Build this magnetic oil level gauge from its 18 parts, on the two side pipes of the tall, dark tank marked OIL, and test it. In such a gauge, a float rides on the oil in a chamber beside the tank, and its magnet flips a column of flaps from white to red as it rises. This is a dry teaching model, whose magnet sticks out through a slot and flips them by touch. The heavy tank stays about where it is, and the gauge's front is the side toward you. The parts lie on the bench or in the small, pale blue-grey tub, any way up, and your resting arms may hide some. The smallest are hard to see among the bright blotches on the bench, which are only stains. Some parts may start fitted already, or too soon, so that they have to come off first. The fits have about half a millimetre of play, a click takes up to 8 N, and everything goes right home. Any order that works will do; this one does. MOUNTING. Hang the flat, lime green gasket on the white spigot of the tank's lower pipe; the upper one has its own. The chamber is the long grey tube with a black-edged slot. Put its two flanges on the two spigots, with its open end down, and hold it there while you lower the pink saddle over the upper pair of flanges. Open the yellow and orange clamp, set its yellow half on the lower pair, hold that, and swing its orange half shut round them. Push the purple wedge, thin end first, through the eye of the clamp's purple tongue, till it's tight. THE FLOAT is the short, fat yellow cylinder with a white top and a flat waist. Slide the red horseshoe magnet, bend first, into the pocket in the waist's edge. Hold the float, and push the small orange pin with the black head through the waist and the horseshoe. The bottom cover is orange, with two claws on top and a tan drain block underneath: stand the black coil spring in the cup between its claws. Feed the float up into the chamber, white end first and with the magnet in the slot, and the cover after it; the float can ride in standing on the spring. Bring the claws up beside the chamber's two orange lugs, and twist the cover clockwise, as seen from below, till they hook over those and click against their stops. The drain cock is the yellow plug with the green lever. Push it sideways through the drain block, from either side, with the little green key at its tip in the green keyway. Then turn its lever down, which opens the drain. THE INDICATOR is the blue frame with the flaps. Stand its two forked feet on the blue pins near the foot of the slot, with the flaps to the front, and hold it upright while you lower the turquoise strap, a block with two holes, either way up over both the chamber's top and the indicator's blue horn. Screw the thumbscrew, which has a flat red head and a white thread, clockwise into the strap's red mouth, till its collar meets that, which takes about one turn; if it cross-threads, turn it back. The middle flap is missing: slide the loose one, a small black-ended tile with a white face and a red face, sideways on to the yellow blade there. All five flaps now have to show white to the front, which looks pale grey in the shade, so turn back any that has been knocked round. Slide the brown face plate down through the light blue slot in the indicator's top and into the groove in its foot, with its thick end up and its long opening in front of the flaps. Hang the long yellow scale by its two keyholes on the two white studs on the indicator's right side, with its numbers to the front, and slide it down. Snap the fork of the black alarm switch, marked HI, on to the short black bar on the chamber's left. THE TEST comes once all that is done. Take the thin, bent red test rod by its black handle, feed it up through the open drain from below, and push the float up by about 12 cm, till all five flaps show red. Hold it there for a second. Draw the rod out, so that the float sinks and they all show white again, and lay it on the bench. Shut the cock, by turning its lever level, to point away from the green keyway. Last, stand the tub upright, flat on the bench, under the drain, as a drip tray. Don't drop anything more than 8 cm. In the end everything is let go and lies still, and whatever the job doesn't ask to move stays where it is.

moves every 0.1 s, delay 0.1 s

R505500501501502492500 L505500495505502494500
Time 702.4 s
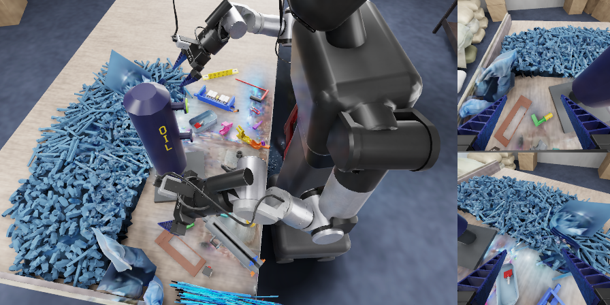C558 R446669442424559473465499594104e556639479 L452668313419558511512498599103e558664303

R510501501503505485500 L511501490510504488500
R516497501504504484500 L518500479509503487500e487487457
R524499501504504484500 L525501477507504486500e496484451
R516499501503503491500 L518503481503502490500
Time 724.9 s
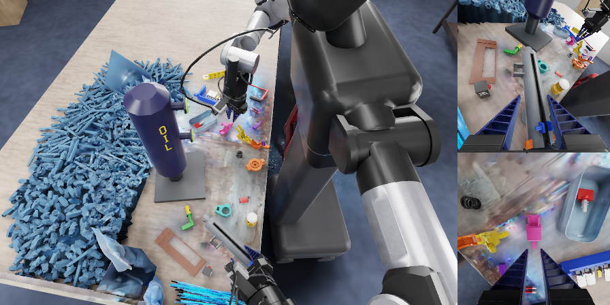C558 R500711423489598486425501566025e536625484 L505700288463552577569459560052e563605247

L497501499500496490500
L498502505500499496500
L498503506501499497500
L498503505501499497500
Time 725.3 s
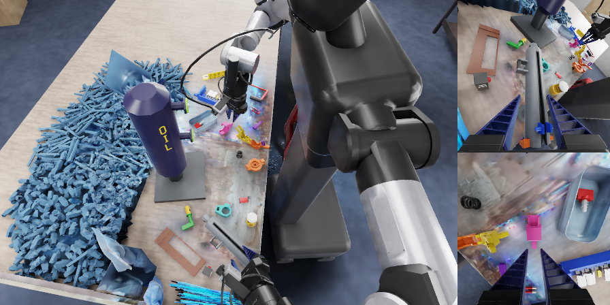C558 R500711423489598486425501566025e536625484 L504700289465555576562453563052e561604247

L498503504500499497500
L499502503
L500500502
hold
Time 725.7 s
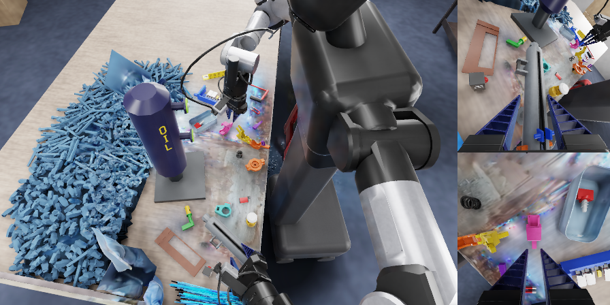C558 R500711423489598486425501566025e536625484 L504701290466556575559450564052e561605247

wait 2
L497503506501499500500
L495505510
L496506512
L497503507
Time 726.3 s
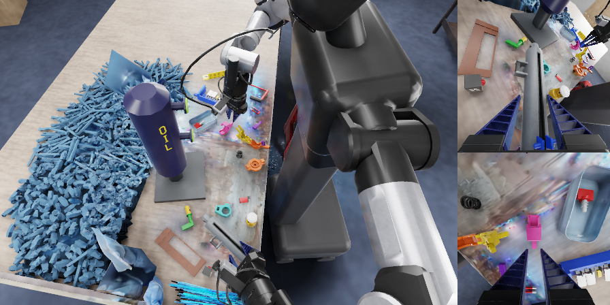C558 R500711423489598486425501566025e536625484 L502703293465556576559450564052e560606247

L498503506
L497504505
L498504506
L498503505
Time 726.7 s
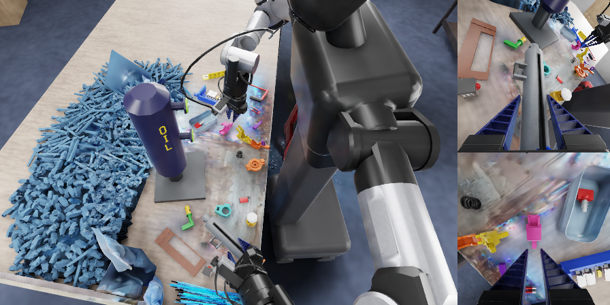C558 R500711423489598486425501566025e536625484 L501704295465555576559450564052e560608247

L498503505
L498503505
L498502504
L499501502500500501460
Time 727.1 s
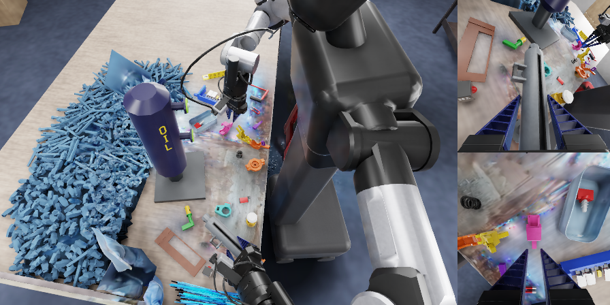C558 R500711423489598486425501566025e536625484 L501705296465556576559450564052e560609247

L500500501500500501460
L500500500500500501460
L500500500500500501460
L500500500500500500460
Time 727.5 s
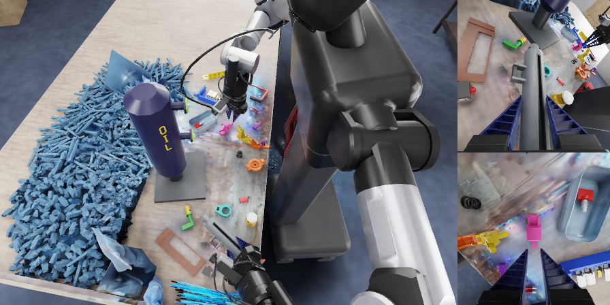C558 R500711423489598486425501566025e536625484 L501705297465555576559450564044e560609248

hold
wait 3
R500507500
R500513500
R501513500
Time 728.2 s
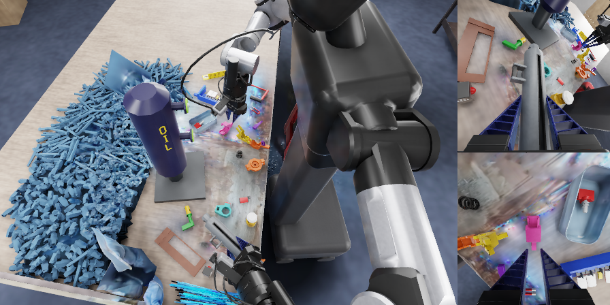C558 R500713423489598486425501566025e536626484 L501705297465555576559450564044e560609248

R500508500
R500507500
R499507499
R500507499
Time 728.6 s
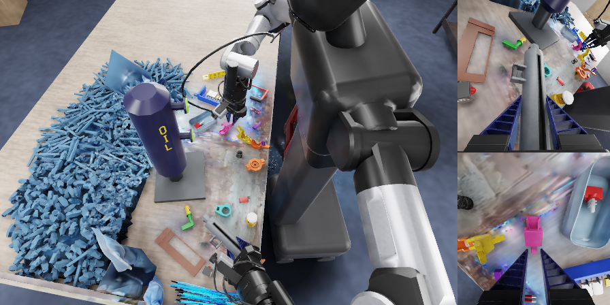C558 R500716423489598486425501566025e537628483 L501705297465555576559450564044e560609248

R499506499
R499505500
R500505500
R500505500
